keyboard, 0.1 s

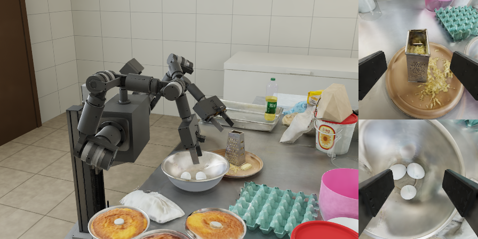R 72 657 1357, 26 96 -6, -21 0 -98, 62. L 219 628 1632, 63 58 -52, -63 -1 -77, 81. Base. Head 0 44. Camera 806, 0 34 94, 100 0 0

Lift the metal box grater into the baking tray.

R> x1 L> d4 f4 s3 x12
